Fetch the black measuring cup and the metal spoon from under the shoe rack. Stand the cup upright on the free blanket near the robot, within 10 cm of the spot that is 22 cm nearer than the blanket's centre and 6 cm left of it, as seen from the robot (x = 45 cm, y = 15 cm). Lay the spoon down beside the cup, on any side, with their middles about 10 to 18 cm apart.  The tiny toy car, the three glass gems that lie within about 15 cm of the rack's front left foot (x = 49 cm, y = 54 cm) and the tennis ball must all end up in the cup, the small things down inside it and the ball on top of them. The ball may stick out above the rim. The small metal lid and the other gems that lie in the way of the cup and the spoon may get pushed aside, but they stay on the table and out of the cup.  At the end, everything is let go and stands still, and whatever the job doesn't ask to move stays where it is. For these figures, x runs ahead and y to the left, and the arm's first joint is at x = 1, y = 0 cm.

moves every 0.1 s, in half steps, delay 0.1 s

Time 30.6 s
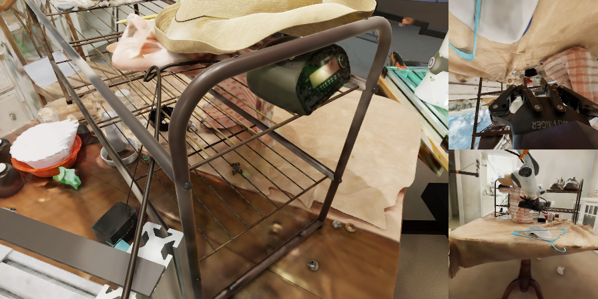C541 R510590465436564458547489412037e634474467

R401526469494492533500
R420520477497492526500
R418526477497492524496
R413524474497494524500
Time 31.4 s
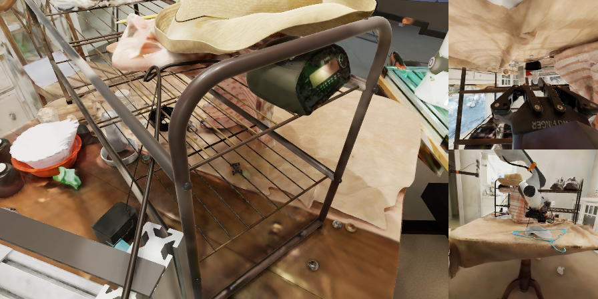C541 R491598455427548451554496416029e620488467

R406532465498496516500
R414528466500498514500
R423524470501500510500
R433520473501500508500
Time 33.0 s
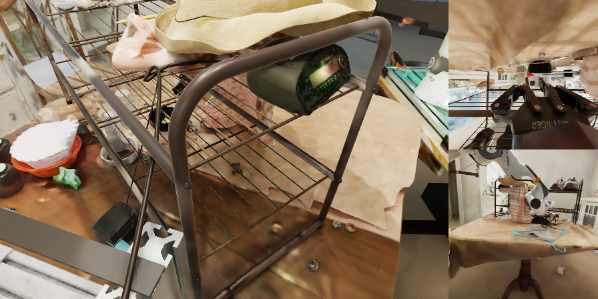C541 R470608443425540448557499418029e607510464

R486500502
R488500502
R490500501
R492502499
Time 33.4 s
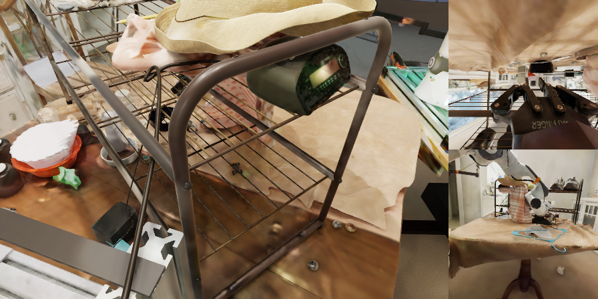C541 R469608444424540449556499417029e607510463

R496502499
hold
hold
hold
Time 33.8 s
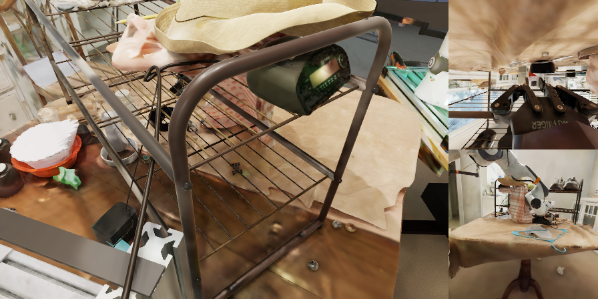C541 R468608444424541449556499417029e607511463

hold
hold
R489506492
R476514483
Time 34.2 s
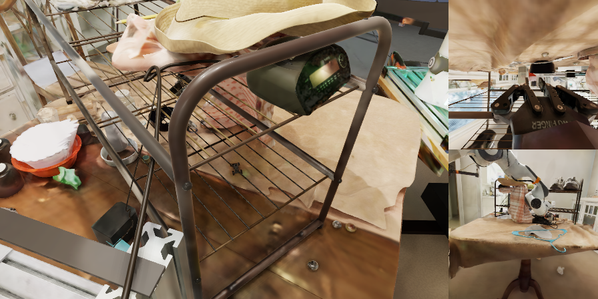C541 R468608444424541449556499417029e607512463

R463522475
R456528468
R454530468
R453530472
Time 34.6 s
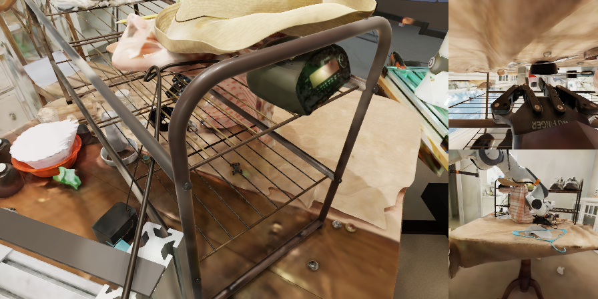C541 R464610440425541449556499417029e605517462

R453526476
R455524478
R456520480
R458520480
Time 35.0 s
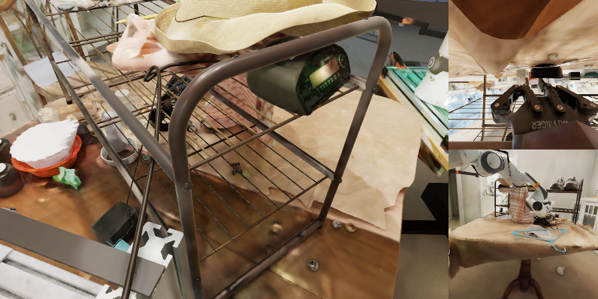C541 R459613436425541449556498417029e603526460

R468516486
R477510491
R486506496502500502471
R492502499502500502471
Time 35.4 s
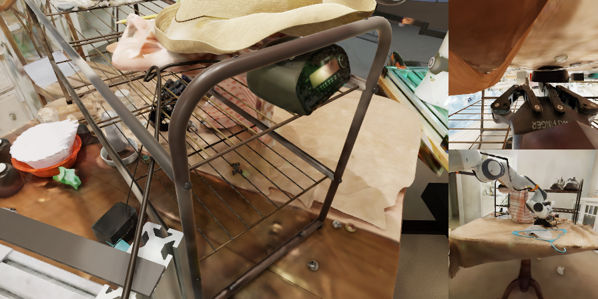C541 R455616434425541449556499417027e603533458

R494500499502500502475
R496500499502500502484
R498502500502500500490
R500506500500500500490
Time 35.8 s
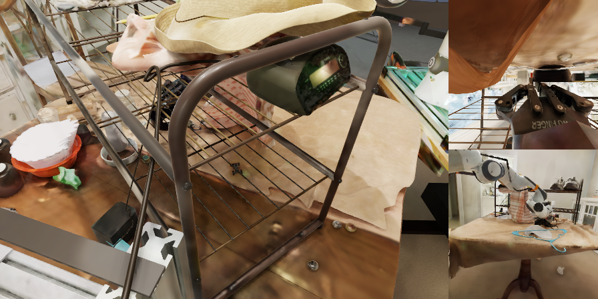C541 R454615434424541449556500417010e603534458

R500506500500500500490
R502506500
R502506500
R502506500
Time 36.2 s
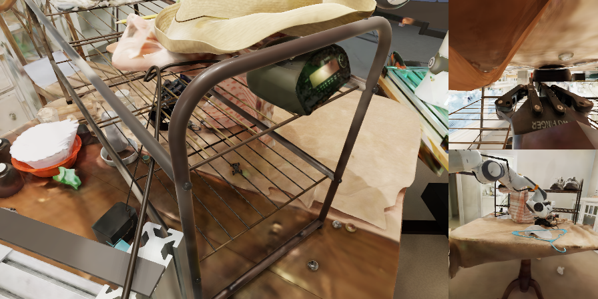C541 R454615434424541449556500417009e603534458

R502506500
R506494501494500497490
R508484503490500497490
R513474508487500494490
R519464513485500494490
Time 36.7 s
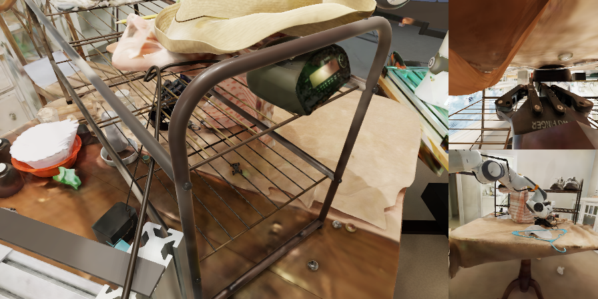C541 R454615435424541449555498416009e603534458

R524456517484498496490
R530450520484496496491
R528454514486496498491
R526458505488496498491
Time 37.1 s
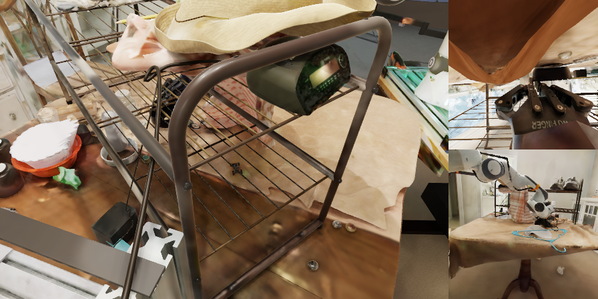C541 R455614438424540448554494416009e603532459

R523462495490496499491
R522466489492496499491
R520466486492496499491
R518466488492496499491
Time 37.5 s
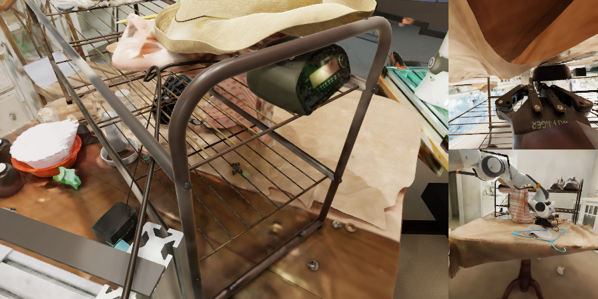C541 R456613439425540448554492416009e603529460

R517470492494496499491
R516482500
R516500504
R516514504
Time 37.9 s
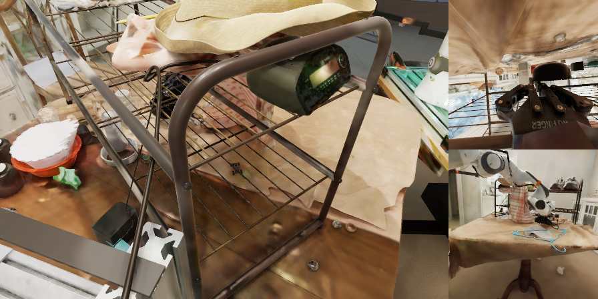C541 R456607438425537445555490417009e603525461

R512520502
R506516499
R500508498
R496502499
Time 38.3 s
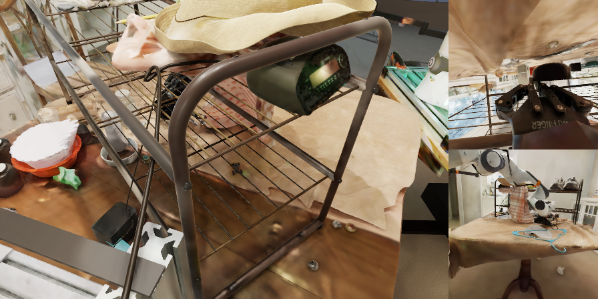C541 R459609438426538445555488417009e604524461

R494500501
R494500501
R494500501
R494500501
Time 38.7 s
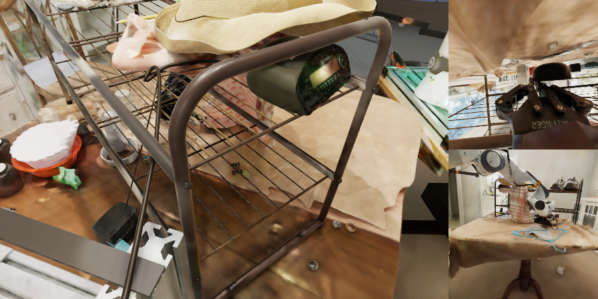C541 R459609438426538445556489418009e604524461

R494500501
R494500501
R494500501
R496502501
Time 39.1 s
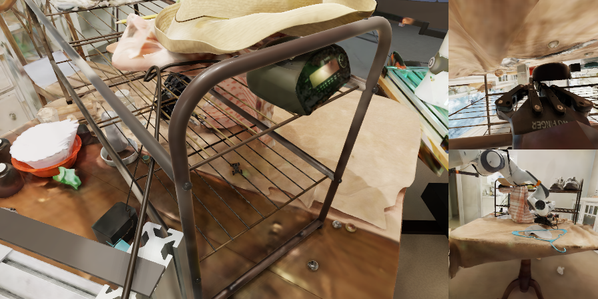C541 R458608438426538445556489418009e604524461

R496504501
R498506502
R498506502
R498506500
R498504500
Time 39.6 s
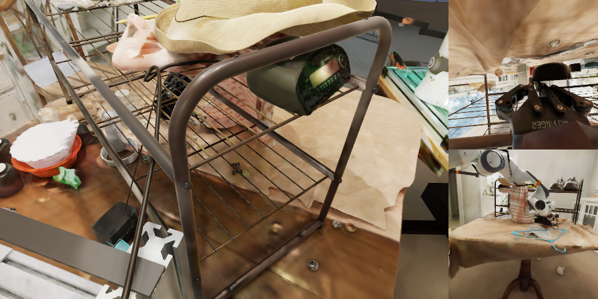C541 R458608438426538445556490418009e603524462

hold
hold
hold
hold
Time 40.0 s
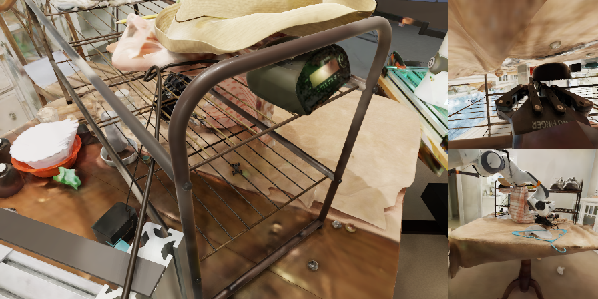C541 R458609438426538445556490418009e603525462

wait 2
R491498525
R482496548
R476490576
R472488589500502498491
R479490568
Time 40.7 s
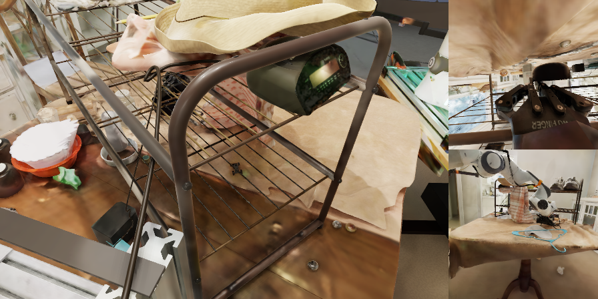C541 R456608445425540447554490417009e603526463

R494486564498496498491
R508482562498494498491
R514480558499494496491
R534474561499494496491
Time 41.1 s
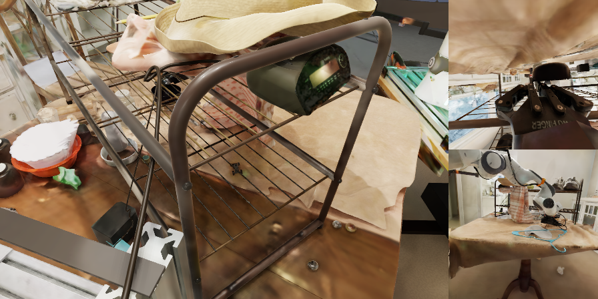C541 R454607457426541448554491416009e603527468

R552468561499492496491
R571464560499490494491
R592462554499488494491
R605462546501488494491
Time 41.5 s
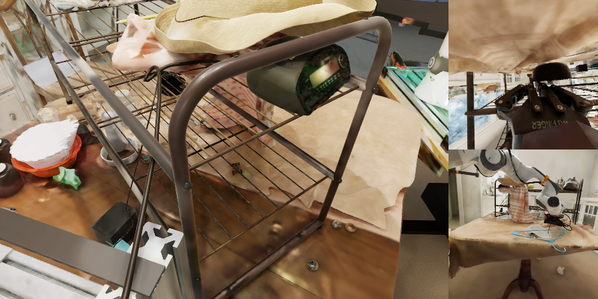C541 R457605467427543447555490417009e604523472

R616462539501486494491
R600468521501488496491
R608470504500486498491
R618472489500484498491
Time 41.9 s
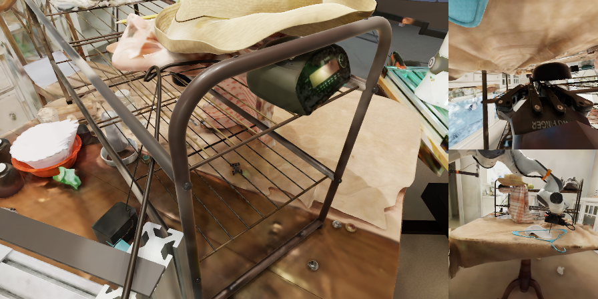C541 R467602475430546445557489419009e607512476

R630474481500482498491
R611474482500486498491
R613472472500486500491
R616472461500484502491
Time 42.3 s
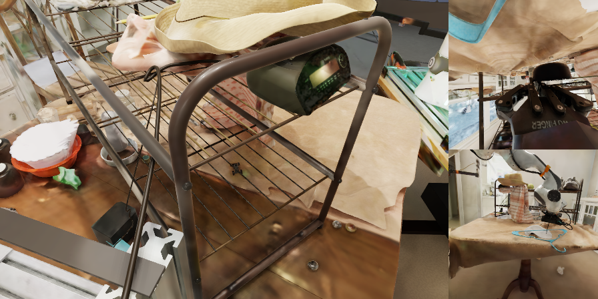C541 R478601475434548442561489421009e611503476

R624476450498482502491
R607476456498484502491
R608476448498486502491
R609476442499484504491
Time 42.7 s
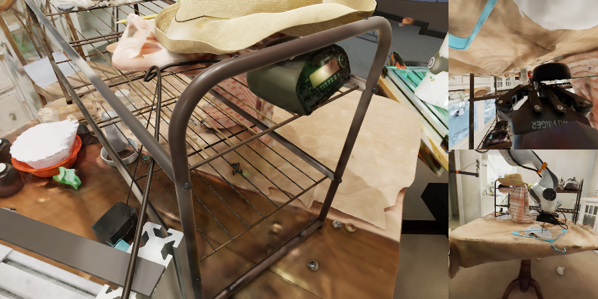C541 R489600471438548439565489425009e615495476

R616478433499484504491
R600478445497486504491
R602476445497486504491
R606474443497486504491
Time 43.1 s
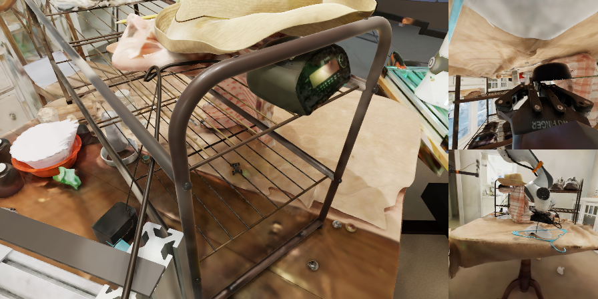C541 R500601464441549435569489429009e620489474

R615476438497484504491
R600476447497486504491
R602474445497486504491
R604474443497486504491
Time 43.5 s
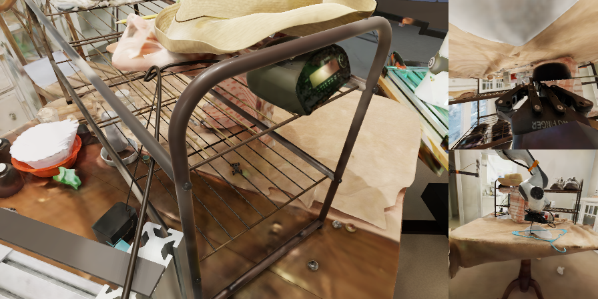C541 R510601458445549432573488432009e624484473

R613476438499484504491
R598476448499486506491
R600478445497484506491
R602482443497484506491
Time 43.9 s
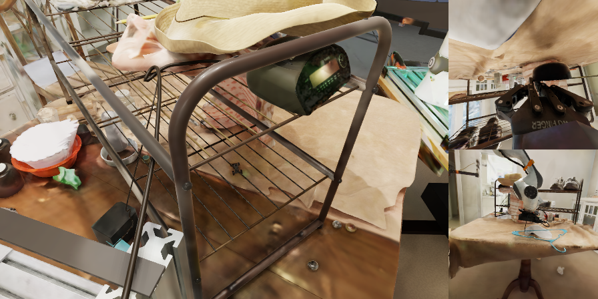C541 R520601451449550430576488437009e628480472

R611486438497482506491
R594486448497486506491
R594488444497484506491
R597490440497480506491
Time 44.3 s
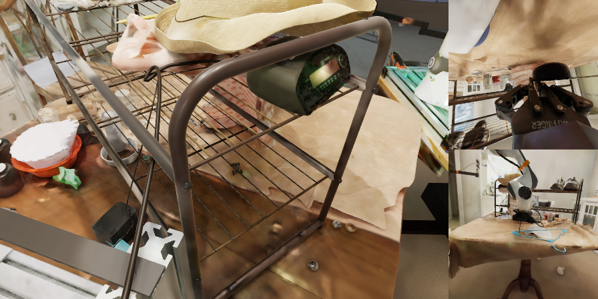C541 R530602444454550427580488442009e631477471

R603496435497478506491
R588494447497482506491
R588498445497482506491
R588500441497480506491
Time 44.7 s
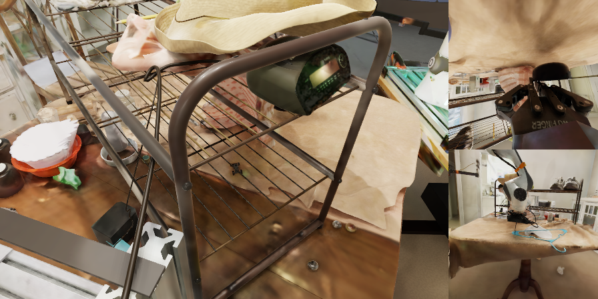C541 R540605437460550423585488449009e632475469

R593504438497478508491
R582500446497480508491
R573504453497482508491
R564504462497486508491
